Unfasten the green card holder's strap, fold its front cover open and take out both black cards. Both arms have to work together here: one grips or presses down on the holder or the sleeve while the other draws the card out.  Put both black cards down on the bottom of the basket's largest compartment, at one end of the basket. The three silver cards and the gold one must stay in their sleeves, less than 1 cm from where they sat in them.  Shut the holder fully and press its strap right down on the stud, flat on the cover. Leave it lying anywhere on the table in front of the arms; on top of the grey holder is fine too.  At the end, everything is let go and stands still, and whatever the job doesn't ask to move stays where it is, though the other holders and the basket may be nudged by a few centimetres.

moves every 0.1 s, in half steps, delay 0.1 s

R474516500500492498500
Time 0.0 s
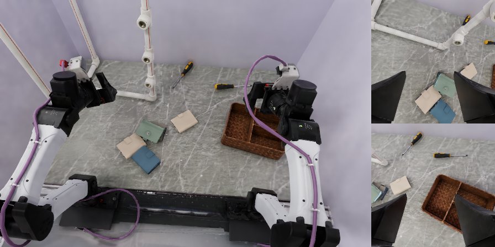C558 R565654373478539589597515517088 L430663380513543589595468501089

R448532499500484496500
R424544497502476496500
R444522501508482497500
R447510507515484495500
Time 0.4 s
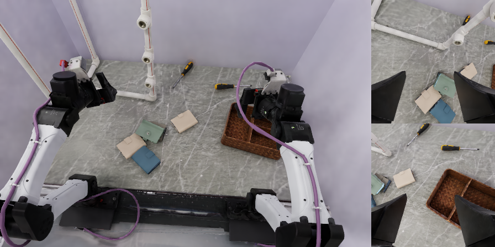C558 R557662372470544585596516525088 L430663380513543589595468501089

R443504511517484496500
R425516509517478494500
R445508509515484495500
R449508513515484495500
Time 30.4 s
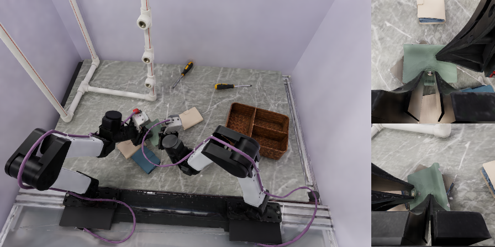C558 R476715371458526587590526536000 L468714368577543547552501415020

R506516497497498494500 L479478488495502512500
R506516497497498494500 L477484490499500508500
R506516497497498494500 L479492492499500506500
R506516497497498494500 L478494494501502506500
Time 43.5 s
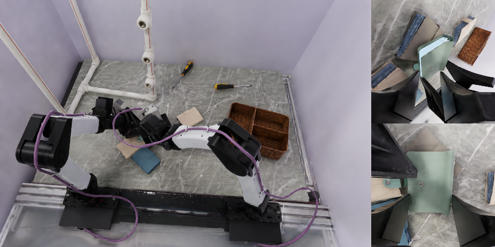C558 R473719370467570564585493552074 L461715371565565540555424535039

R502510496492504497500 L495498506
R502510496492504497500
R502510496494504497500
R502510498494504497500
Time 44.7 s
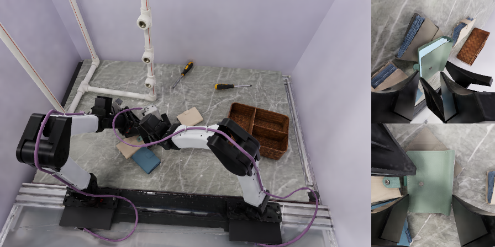C558 R473721369469571563586492551080 L460715372565564540554424535039

R498486500498500502495
R492472503501500506500
R492472503503500506500
R492474503503500506500
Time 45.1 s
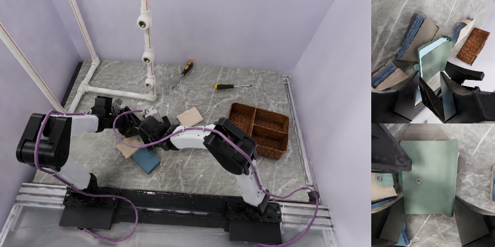C558 R474724369471574561586492551079 L460715372565564540554424535039

R494476501504500504510
R496478504504500504510
R496480504502500504507
R498488504
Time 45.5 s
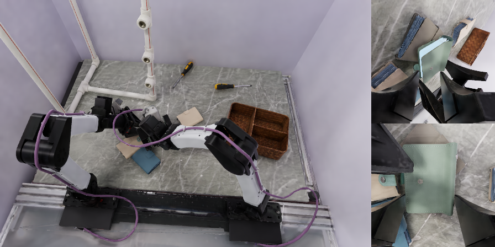C558 R474722369470573562586493550088 L460715372565564540554424535039

hold
R500504498
R505488494
R507468493
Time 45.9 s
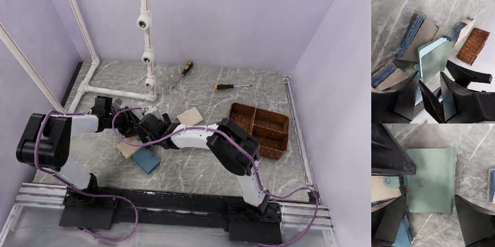C558 R473720369469572562586493550088 L460715372565564540554424535039

R509454489498504500500
R511442489500508502500
R524452484496522500500
R536470477492534497500
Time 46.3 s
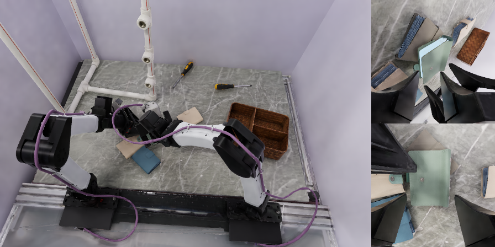C558 R474713368469572562587495549088 L460715372565564540554424535039

R547486472488544495500
R553492467487548493500
R544498476491538493500
R542494478493536493500
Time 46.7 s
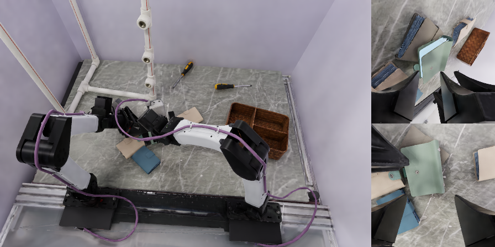C558 R479709365480575562594498533088 L460715372565564540554424535039

R540492482495534493500
R538492480495534493500
R530492485499526494500
R529494487499522494500
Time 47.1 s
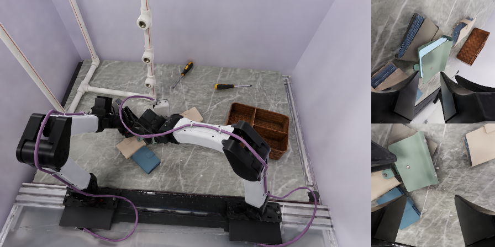C558 R482708362489578561598499519088 L460715372565564540554424535039

R527496489499520492500
R527494489499520492500
R527492489499522492500
R529494487499522492500
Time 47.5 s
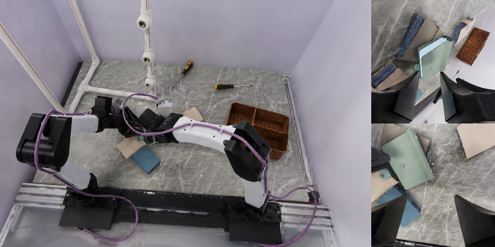C558 R485706361494580560599500511088 L460715372565564540554424535039

R527498489499518492500
R523502492501512492500
R517502494503506492500
R514502497505504492500
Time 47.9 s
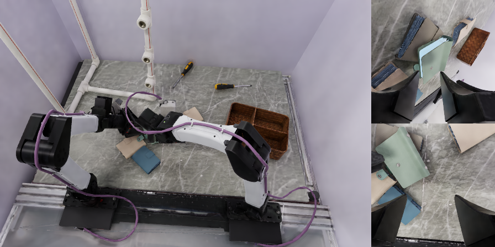C558 R487705360499581558600500502088 L460715372565564540554424535039

R512502499505502490500
R512502499505502490500
R510504497503502492500
R508504499503500494500
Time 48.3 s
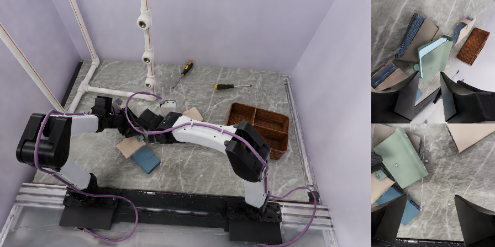C558 R487705359501580560600498501088 L460715372565564540554424535039

R506504501
R504504500
R502504498
R502506498
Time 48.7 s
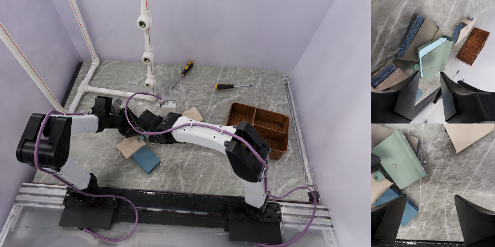C558 R488705360502579561600497500088 L460715372565564540554424535039

R502506498
R502506498
R502506498
R502506498
R502506498
R502506498
R502506498 L502504502
R500504498 L506510505500502500500
L507516507
L509518509500504500500
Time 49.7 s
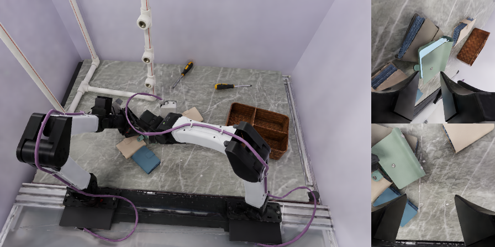C558 R488705359503580560600496500088 L460715372565565539554424536039

L515512509
L519502510
L523498510
L527498511
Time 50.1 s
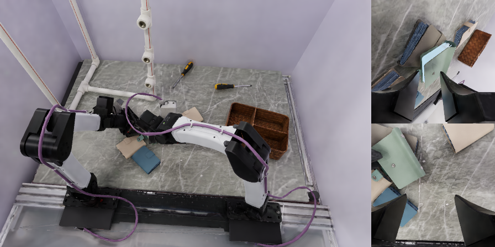C558 R489705359503580560600496501088 L461717374565565539554424536039

L521502508
L514504505
L508502503
L506500503
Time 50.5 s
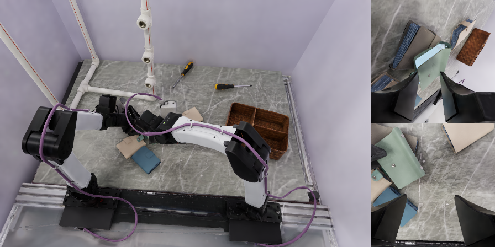C558 R489705359503580560600496501088 L463717375567564538554423534039

L510492503
L514484503
L526464497500494504500
L537446490500490502500
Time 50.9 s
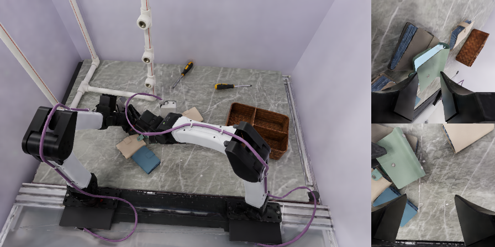C558 R489705359503580560600496501088 L464716376566564539554423534039

L548432484500478502500
L551426487500466500500
L555438495498456502500
L554456501494448501500
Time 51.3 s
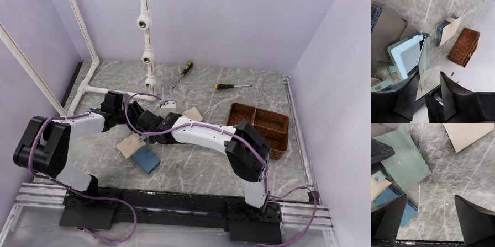C558 R488705359503580560600496501088 L472705374564562545552422535039

L531480507492456503500
L509492513494466503500
L492494517496476502500
L493492513500484500500
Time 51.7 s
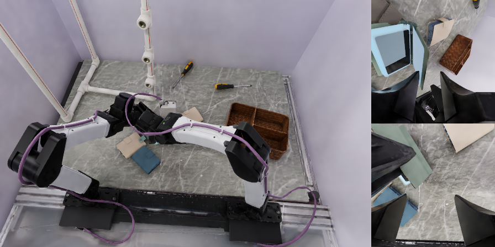C558 R488705359503580560600496501088 L479703373556565551547424545039

L495490508502490500500
L497492506502492500500
L498490502
L500492502
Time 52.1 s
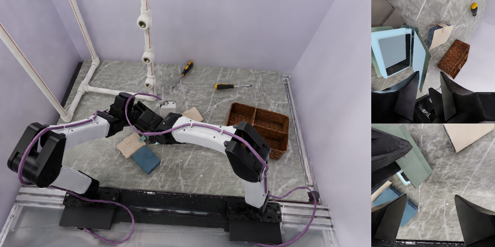C558 R488705359503580560600496501088 L478702374554565554544424548039

L500496500
L502500498
L502500496
L504500496
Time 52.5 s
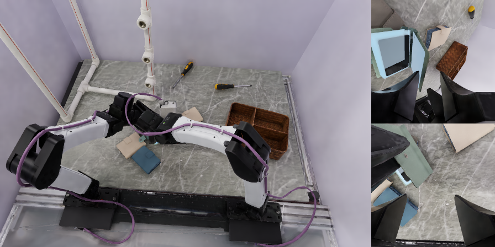C558 R488705359502580560600496501088 L478701375553565555543424548039

L502500496
hold
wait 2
R518502480500508500500 L500500500500502500461
R538502457500516502500 L500500500500502500461
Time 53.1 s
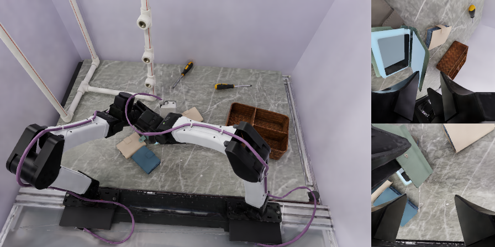C558 R488705359502580560600496501088 L478701374553565555544424548033

R556504439502522502500 L500500500500500500474
R575498429502528502500
R563484454506526503500 L523498508502496502540
R546480478506520501500 L549496517502492502540
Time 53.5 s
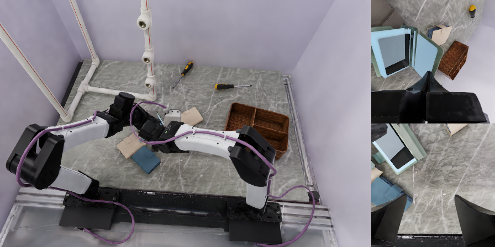C558 R493708350505581558600497496088 L478701374553565555544424548004

R534488497506516499500 L568504525500488502532
R532496499505512494500 L571522533498482502500
R532496499505510494500 L556548540496480502500
R532496499505508494500 L546558545498482502500
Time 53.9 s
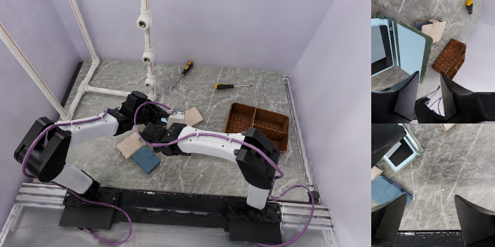C558 R494706349505580559600500491088 L489701376552565555544424548039

R528496499503506494500 L536566546500486500500
R518494500 L530570543502490498500
R508492503 L519552532504492496500
R504496502 L510532523506494497500
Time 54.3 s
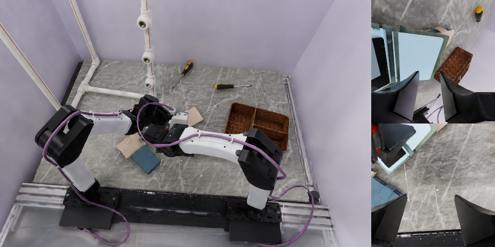C558 R497706348509580560599497488088 L494710380548568556544426551039

L483492508506496497500
L460470494504500496500
L445464483
L422468472498508502494
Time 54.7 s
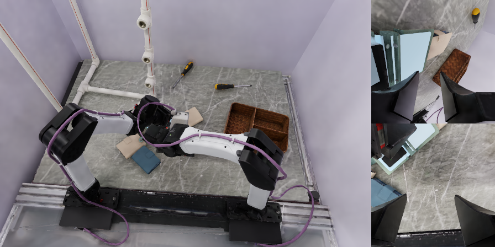C558 R498706349510579560599497488088 L494710382549565558542424549039

L411484465493516507494
L427514461489518511495
R498500520491510505500 L426544455482528516482
R498500540485520509500 L427564449480538518482
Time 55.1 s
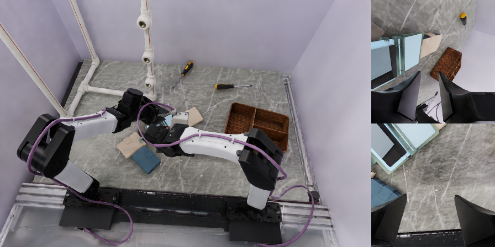C558 R498706349510579560599497488088 L483701382551562559542422546032

R496500544483522510500 L430566451478538516488
R487504551477526512500 L424566451480542516482
R486514545471526511500 L429566443478548516483
R485516535471522509500 L439560448481544512491
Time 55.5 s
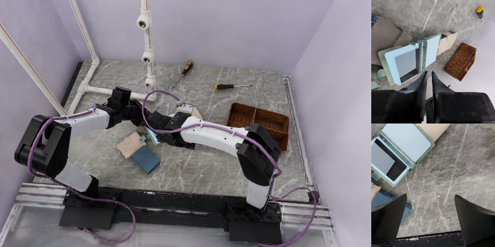C558 R499703356513582555597501476088 L472706379553569549554428543005

R490516543469528511500 L462548460483532508500
R492516543465530513500 L489528467488524503500
R487514555460536516500 L502516476492516499500
R490518559458538518500 L502512484492510497500
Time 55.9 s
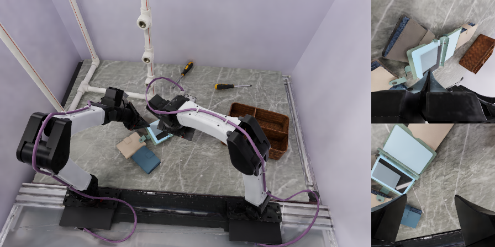C558 R498703366515589544593503462088 L465711375555574538563433539000

R487524551458540518500 L501514486492508497500
R480528540460540520500 L501514488492506497500
R469534527466538521500 L499512490492504497500
R466536515472536521500 L498508496
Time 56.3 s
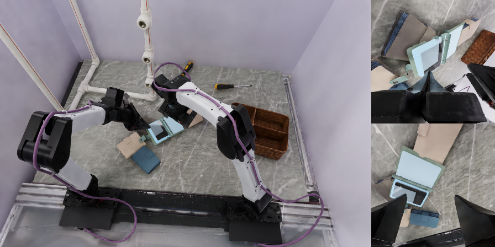C558 R496704378514595529582505444088 L466712373557575535565434538000

R465534505476532520500
R472526499483524514500
R474524503485520515500
R477524506487518513500
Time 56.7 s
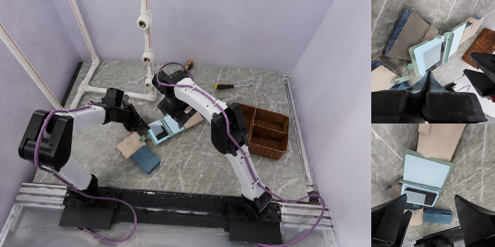C558 R492707380511597520574506433088 L466712373557575533564434539000

R477524510487518513500
R479526512487518511500
R479526510489516511500
R479526508489516511500
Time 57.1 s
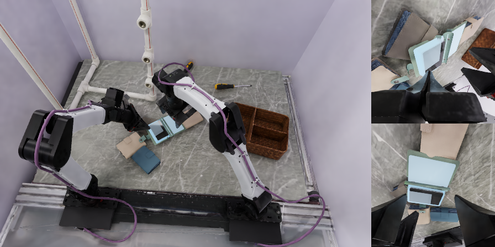C558 R490708382509598518569507428088 L466712373558575533564434538000

R481524506489514511500
R481520506489512509500
R485520505489508507500
R490518499489504505500
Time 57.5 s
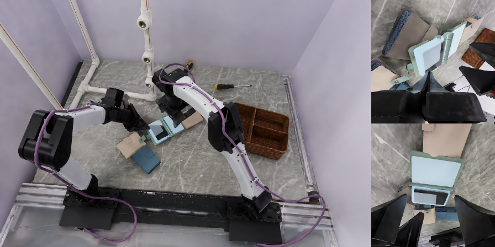C558 R488709383506598516564509423088 L466712373558575533564434539000

R492518495489504505500
R494518497491502505500
R494518497491502505500
R494516497492502503500
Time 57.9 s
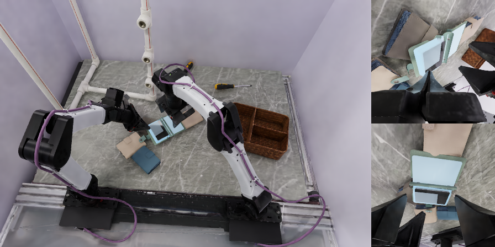C558 R488709383506599515563508423088 L466712373558575533564434539000

R494514499494502501500
R494508499
R498498498
R500492500
